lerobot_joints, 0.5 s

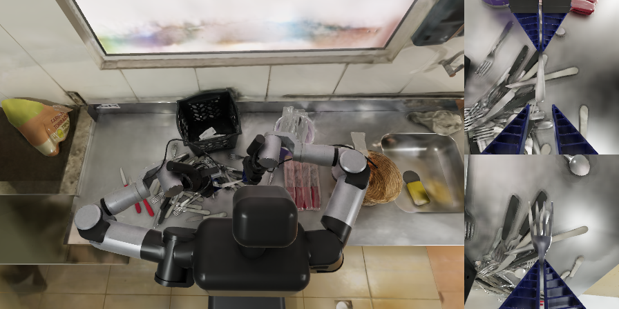R joints -92 -50 73 -107 -100 68 61, 309 8 100, -7 25 -97, -96 -27 0, 6. L joints -31 86 -24 -139 94 54 106, 279 115 130, 16 -60 -78, -96 -27 2, 32. Camera -46 38 1219, 39 2 -92, 0 -100 -2
{"right_j1.pos": -92.0, "right_j2.pos": -50.1, "right_j3.pos": 73.0, "right_j4.pos": -107.2, "right_j5.pos": -99.6, "right_j6.pos": 68.4, "right_j7.pos": 61.5, "right_grip.pos": 6, "left_j1.pos": -30.9, "left_j2.pos": 86.2, "left_j3.pos": -23.7, "left_j4.pos": -139.1, "left_j5.pos": 94.5, "left_j6.pos": 53.8, "left_j7.pos": 105.9, "left_grip.pos": 31}

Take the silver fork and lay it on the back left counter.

{"right_j1.pos": -90.7, "right_j2.pos": -49.7, "right_j3.pos": 71.3, "right_j4.pos": -107.2, "right_j5.pos": -98.7, "right_j6.pos": 69.7, "right_j7.pos": 62.0, "right_grip.pos": 0, "left_j1.pos": -33.9, "left_j2.pos": 84.8, "left_j3.pos": -24.7, "left_j4.pos": -139.2, "left_j5.pos": 93.1, "left_j6.pos": 55.9, "left_j7.pos": 104.1, "left_grip.pos": 30}
